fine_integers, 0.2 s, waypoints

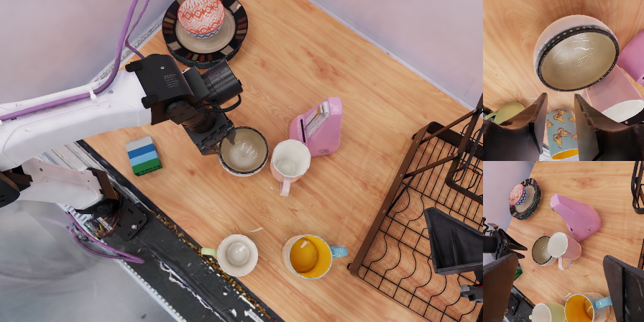R 323 -188 358, 73 62 -30, 38 -72 -58, 86. L 262 166 132, 21 -5 -98, 94 -27 22, 28. Camera 132 2 763, 19 17 -97, 65 -76 0
32303,-18756,35797,-20644,-595,-11837,8580,26222,16571,13217,23700,17822,2040,2793

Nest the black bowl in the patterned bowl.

32287,-18725,35823,-20635,-612,-11843,8580,24427,15895,10811,24398,17514,1536,2770
